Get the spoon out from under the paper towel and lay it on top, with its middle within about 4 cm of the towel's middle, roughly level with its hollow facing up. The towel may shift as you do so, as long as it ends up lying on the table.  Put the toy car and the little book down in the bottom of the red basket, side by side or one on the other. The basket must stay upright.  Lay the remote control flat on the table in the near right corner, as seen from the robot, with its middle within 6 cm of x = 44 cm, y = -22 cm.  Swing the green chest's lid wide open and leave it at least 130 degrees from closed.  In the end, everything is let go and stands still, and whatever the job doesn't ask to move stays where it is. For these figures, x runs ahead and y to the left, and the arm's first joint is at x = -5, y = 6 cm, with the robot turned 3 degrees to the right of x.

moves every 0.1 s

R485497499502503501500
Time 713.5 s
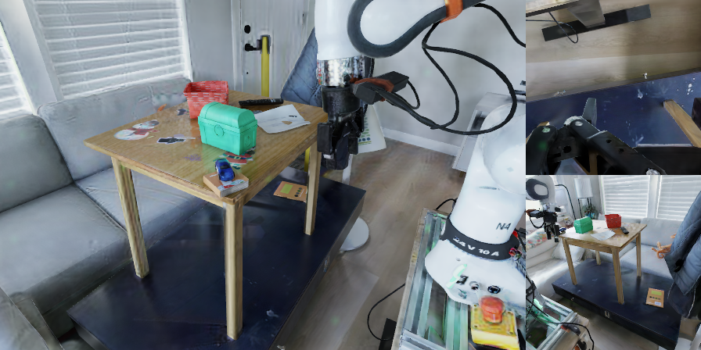C531 R545585399514598487433500426087e641485362

R471494497504506503500
R458491496505509504500
R450489493506511504500
R446489492505512504500
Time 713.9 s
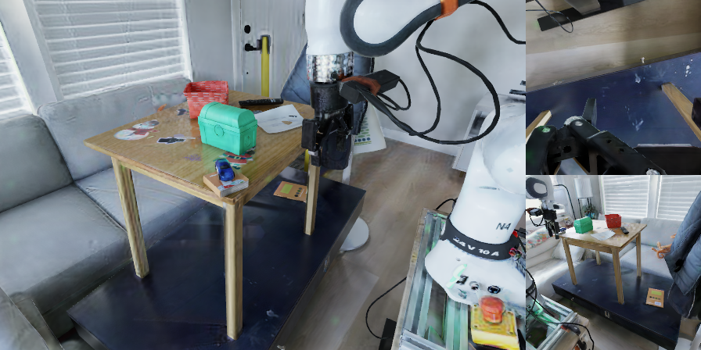C531 R535582399509599493428502431087e637484362

R445489492505512504500
R445490493504512504500
R446490495504512503500
R447490497505512503500
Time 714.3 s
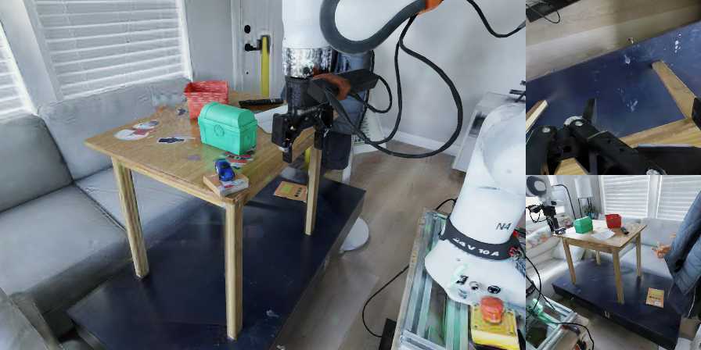C531 R520579396504600497421501439087e629481365

R446489499506512503500
R446489500506512503500
R446490500506512503500
R446490500506512504500
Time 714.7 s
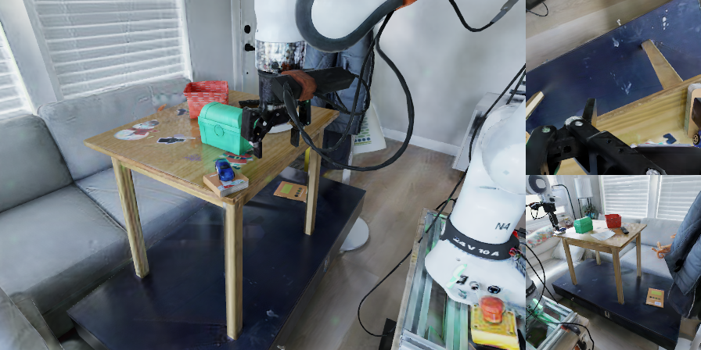C531 R506576394500600503415501447087e620480368

R446490501507512504500
R449490501506512503500
R461493501505509502500
R465494502504508502500
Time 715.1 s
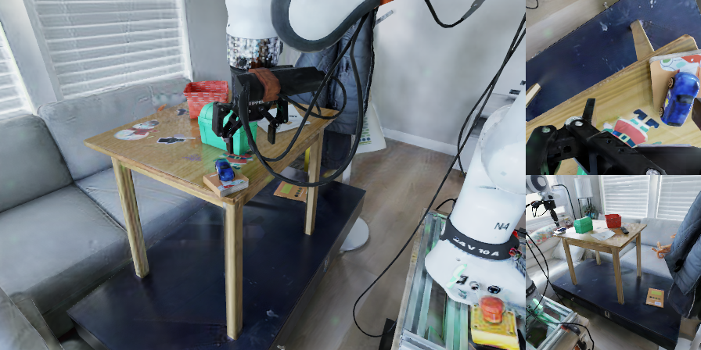C531 R493573393497600509410501456087e611480371

R470495503503507502500
R472494503503507502500
R475495502503506502500
R478496502502505502500
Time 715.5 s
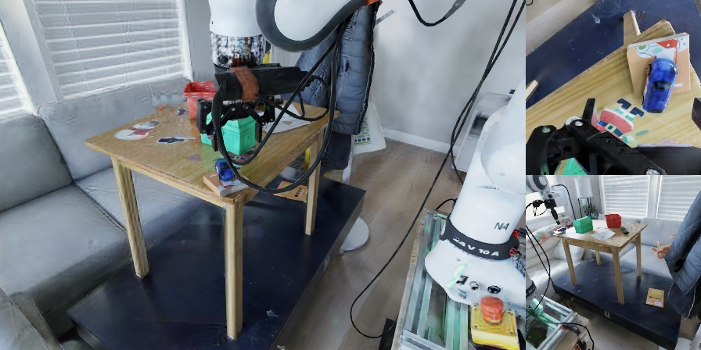C531 R486572393496599512408501460087e606480374

R482497502502504501500
R484497503502504501500
R485497503502504501500
R486497502502504501500
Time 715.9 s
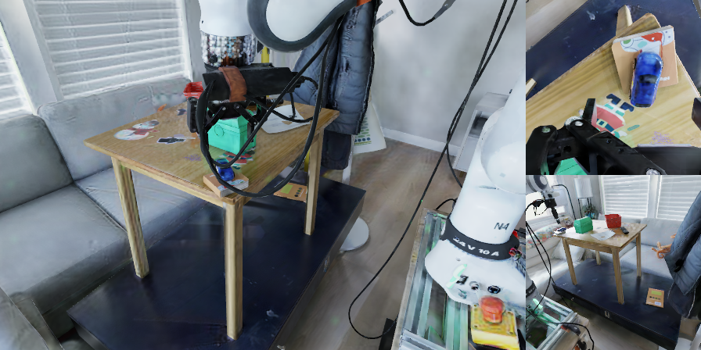C531 R482571392495599513407500462087e603480375

R487497502502504501500
R491497503501503500500
R494498503
R496498504
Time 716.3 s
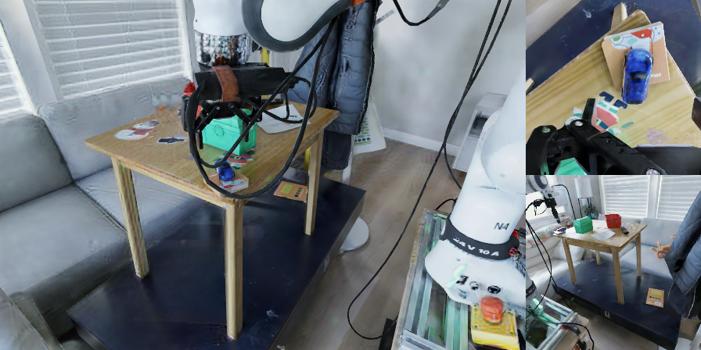C531 R480571392494599514407499464087e602481376

R498499504
R499499503
R499499503
R500499503
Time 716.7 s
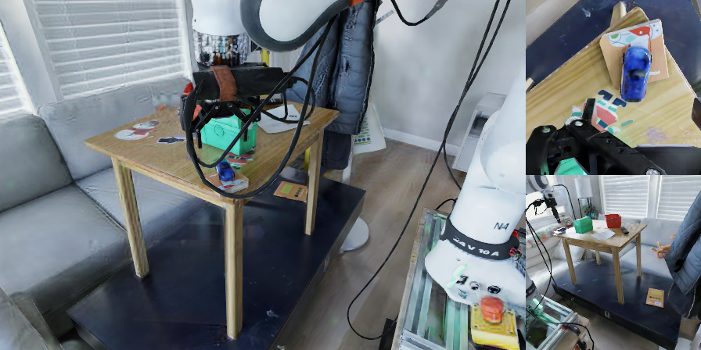C531 R479571393494599514406499465087e601481377

R501499502
hold
hold
hold
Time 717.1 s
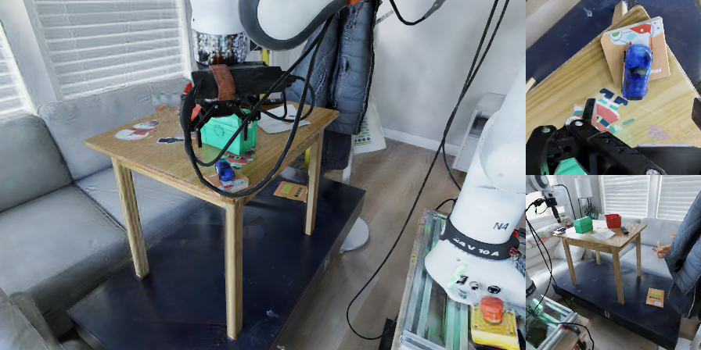C531 R480571393495599514406500465087e601481377

hold
hold
R501512499499502500468
R501523498498503500468
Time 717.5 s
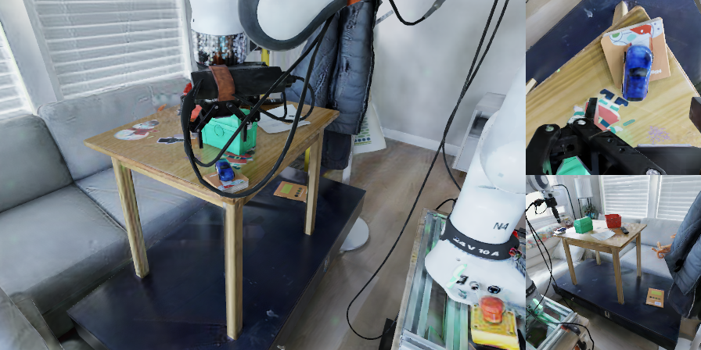C531 R480571393495599514406500466079e600481377

R501534497496505499471
R501541497496505499481
R499538498497504501492
R498533500498502502500
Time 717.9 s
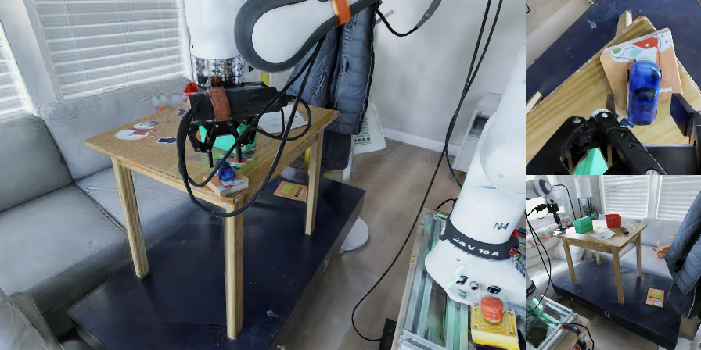C531 R480581392499599511404502471054e596482379

R498523501
R498515501
R499509501
R499505501500500503500
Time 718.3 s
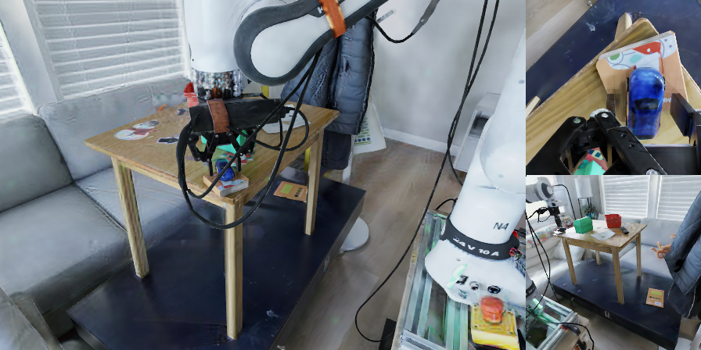C531 R480585392499600510404502471054e595482381

R499504501500500503460
R499503501500500503460
R499503500500500503460
R499503500500500503460
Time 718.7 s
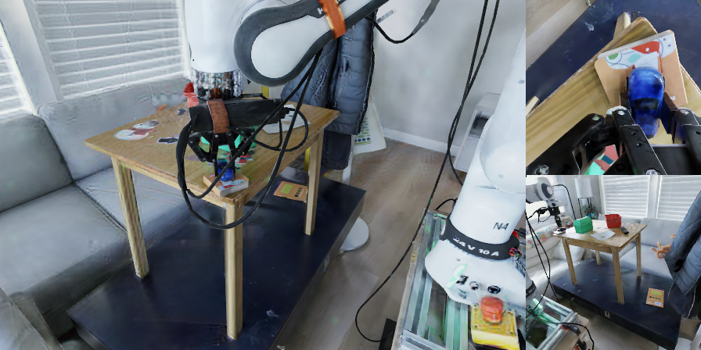C531 R480586393499600510404501471031e595482381

R501503500500500502469
R502503500500500502470
R502503500500500501470
R502503500
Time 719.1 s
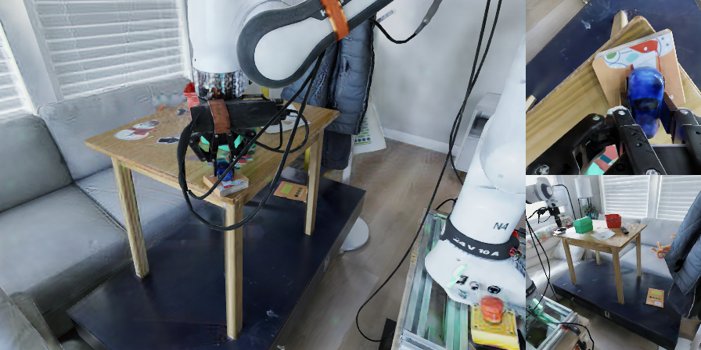C531 R479586393497599510404500471030e595482380

R503503500
R503503500
R503503500
R502488502
R502473504500499499490
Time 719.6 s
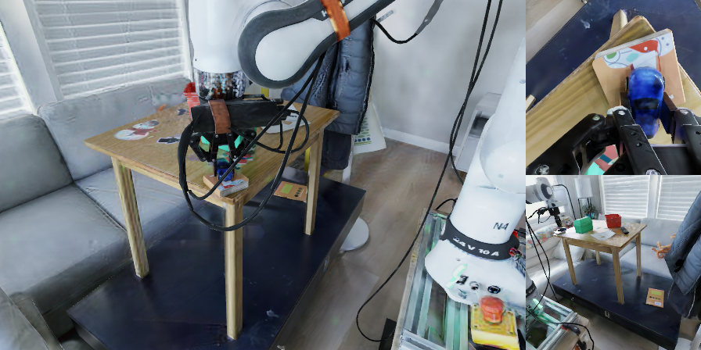C531 R479585393496599511404499471030e596482380

R499453515500496500490
R497436525501492500490
R495429536501488500490
R494430542501486499490
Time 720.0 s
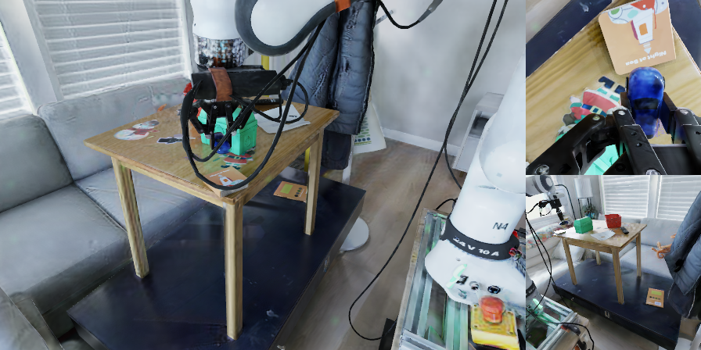C531 R477571401493599514406498466030e599481379

R493445543500486498490
R492460542499487498490
R491471541498488498490
R490481542498489497490
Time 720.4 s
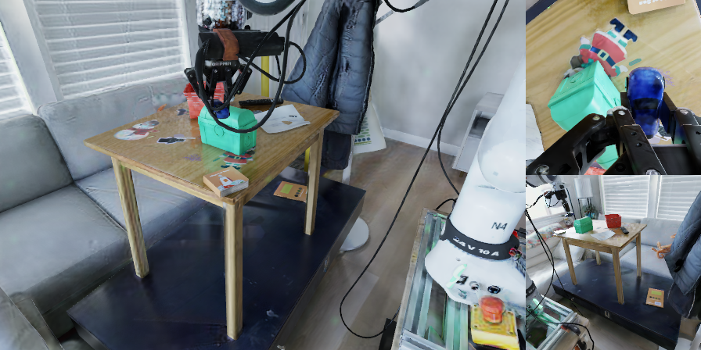C531 R476559415490598515410497456030e599481381

R488487543498489497490
R486491544498489497490
R489493531498492497490
R489495533499492497490
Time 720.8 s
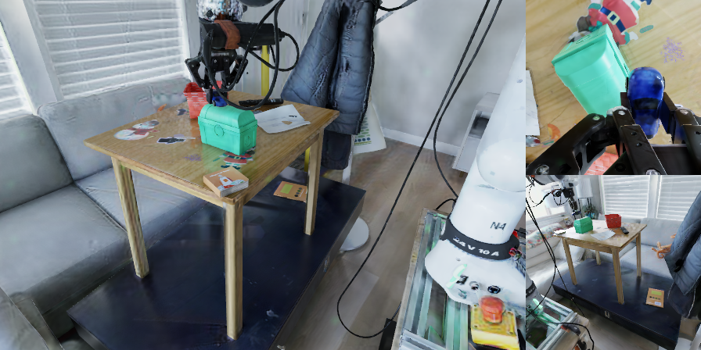C531 R473558427489598514413497450030e596482385

R488495536500491497490
R488495543501490498490
R490495534500492498490
R489496536500492498490
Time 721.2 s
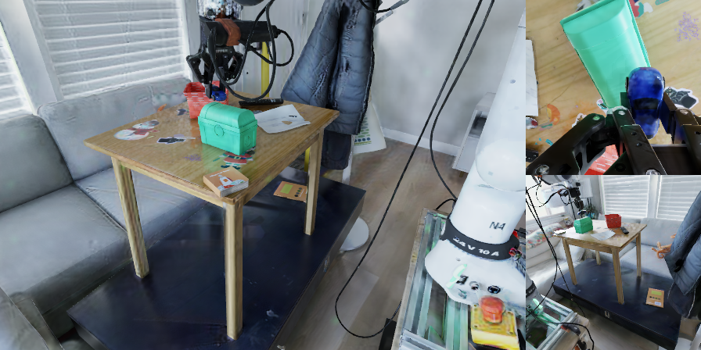C531 R471558438488598514416498446030e592484390

R486497538500491498490
R485497544501490499490
R487497535500492499490
R486498538501492499490
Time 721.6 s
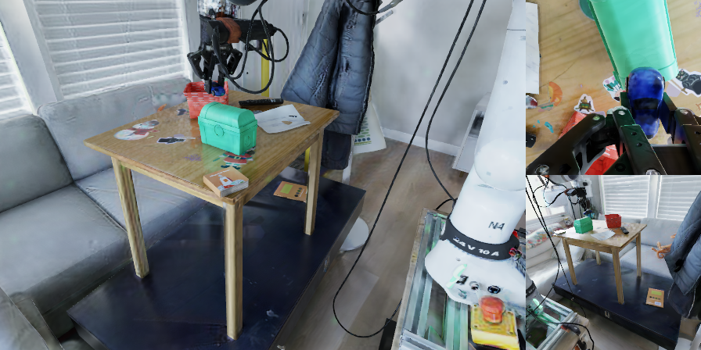C531 R469558449487598514419498441030e589486394

R485498540501491499490
R483498546501490499490
R486498536501492499490
R486499539501492499490
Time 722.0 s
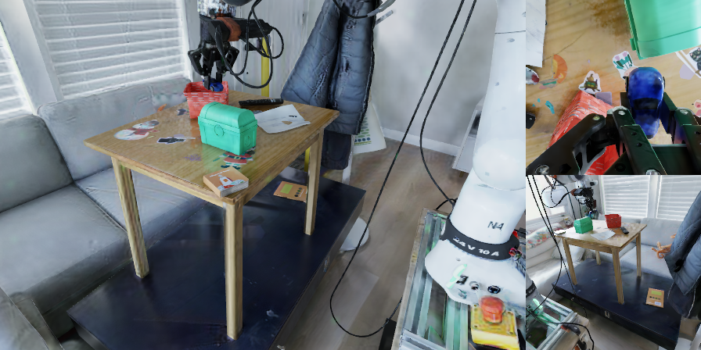C531 R466559460486598515423498437030e585489400

R485500540501491499490
R484500546501490499490
R487500536500492499490
R487502539500492499490
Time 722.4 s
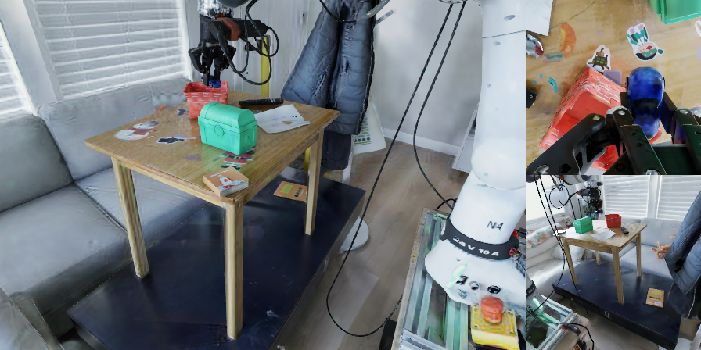C531 R464559471484598515426498432030e581492405

R487503540501491498490
R487503542501490498490
R489503535500492498490
R490504531500492498490
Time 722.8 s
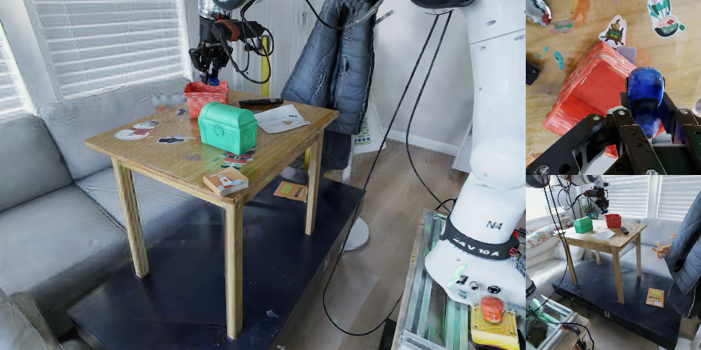C531 R461561481482597515431498428030e577497411

R492503527500493498490
R493502524500493497490
R495501521500494497490
R496501518500494497490
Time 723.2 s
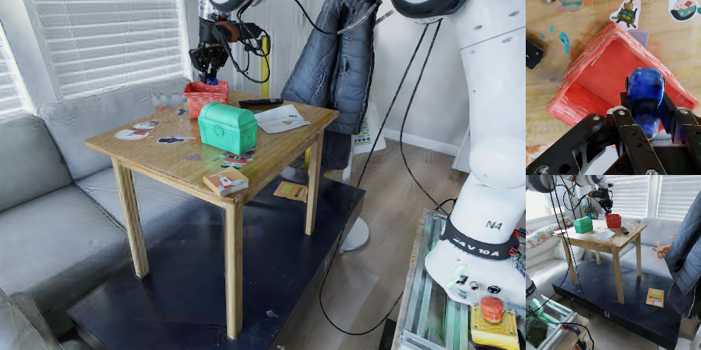C531 R459562488481597515433498425030e574501415

R497501515500495497490
R498501513500495497490
R498501512500495497490
R499501512500495497490
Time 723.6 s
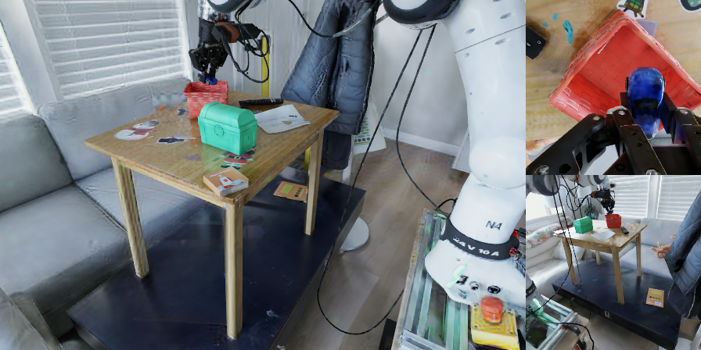C531 R457563491480597515435498424030e572504417

R499501512500495497490
R500501509500496496490
R501500506500496496490
R501500503500497496490
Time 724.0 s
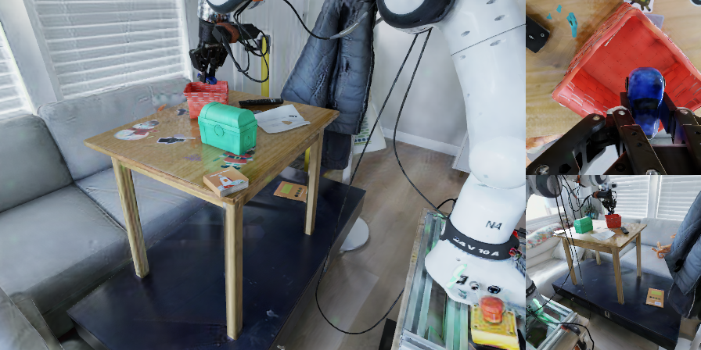C531 R457563494480597515436498423030e571506418

R501499502500497497490
R502499501500497497490
R502499500500497497490
R501499500500498497490
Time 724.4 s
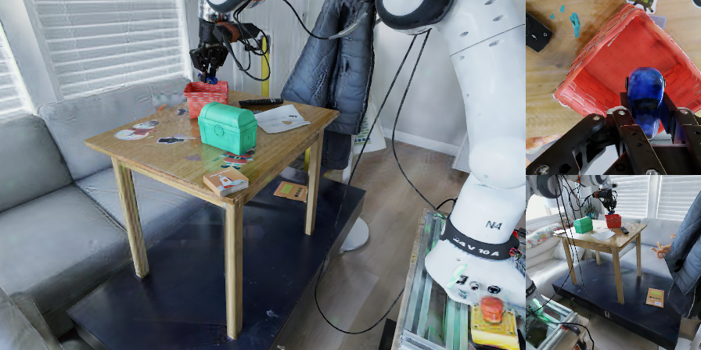C531 R458563494481597514437499422030e571506419

hold
hold
hold
hold
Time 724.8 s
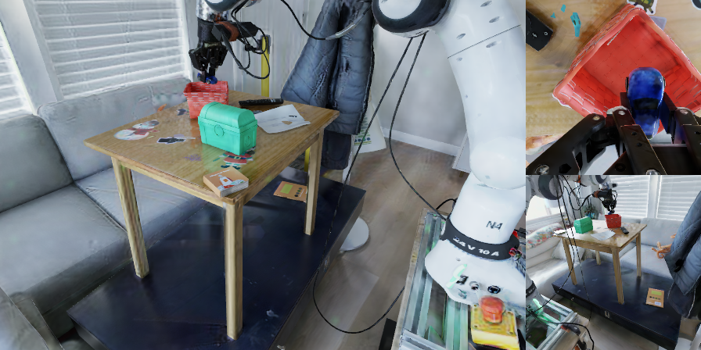C531 R457563494482597514438500422030e570508419

hold
hold
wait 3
R498502504501500502490
R494504509502500503490
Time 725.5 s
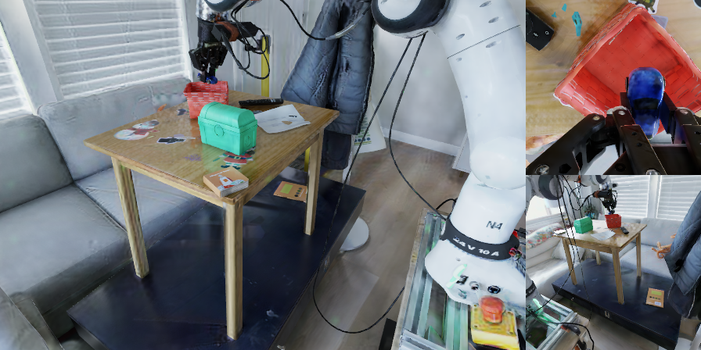C531 R457563494482597515438500422030e569508419

R493517510501500502490
R493530509499499500490
R492541507498499498490
R491543506498500498490
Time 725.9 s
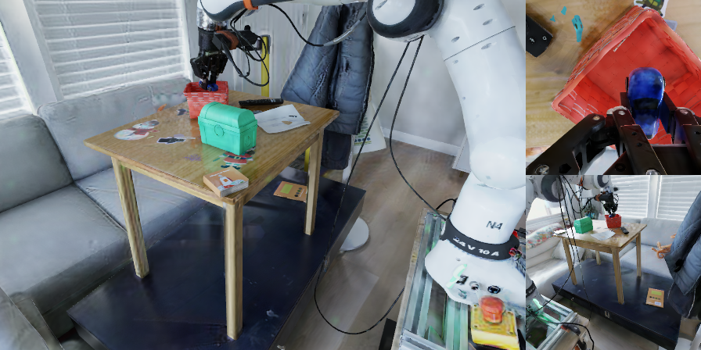C531 R457571496485598513438500422030e568511421

R491532506
R491526505499500500490
R492520505499500500490
R492517505
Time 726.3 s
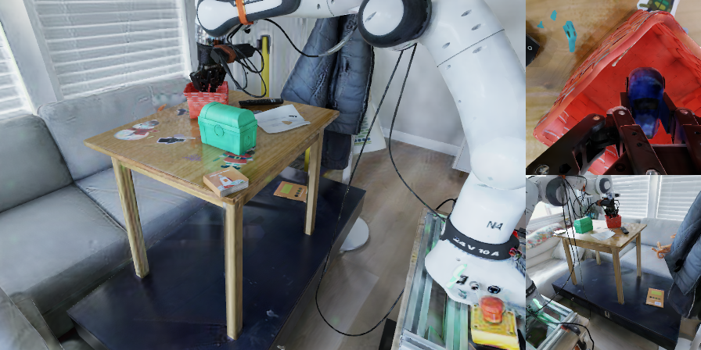C531 R456580496487599510438500422030e565515422

R493516505499500500490
R495512504
R496510503
R497509502
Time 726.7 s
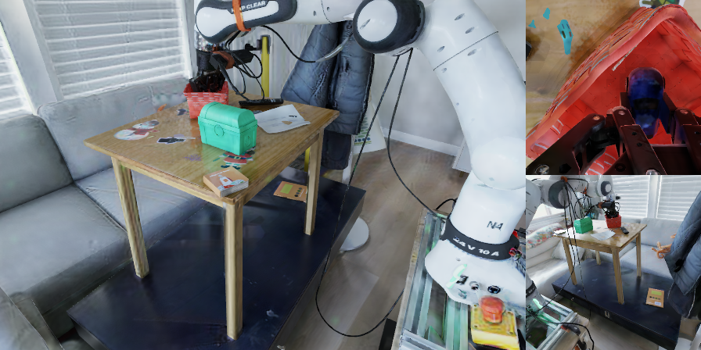C531 R456584497488599509438500422030e564518423

R497509502
R497509502
R497509502
R496509503
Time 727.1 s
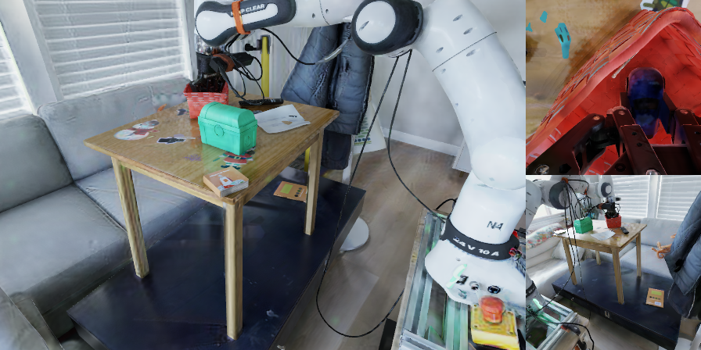C531 R456586496489599509438500422030e563518424

R496507503501500501514
R496505503501500502513
R496503503501500502513
R496501503501500502506
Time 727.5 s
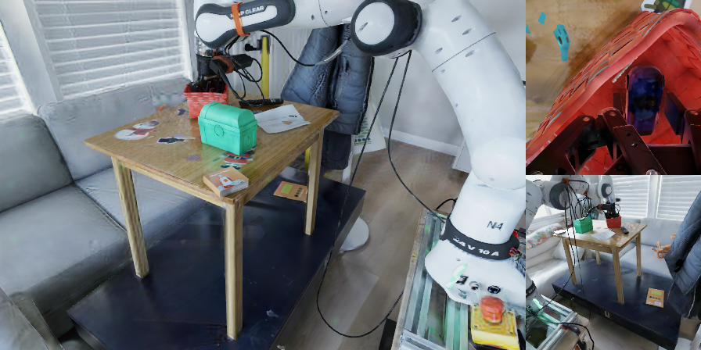C531 R456587496489599509438500422043e563519424

R496501503
R496501503
R496502502
R498502501
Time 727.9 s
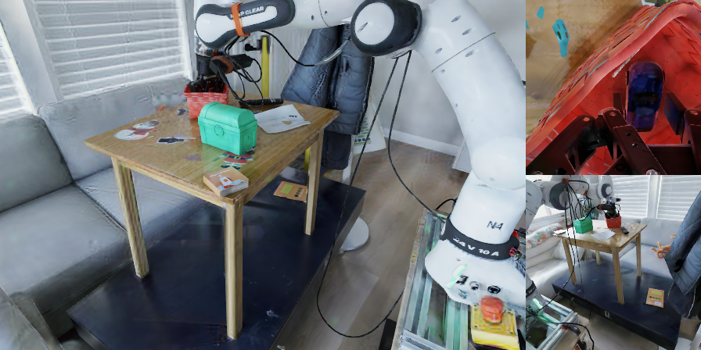C531 R455587497488599509438500422043e563519424

R499502500
hold
hold
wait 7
R502475499502500502500
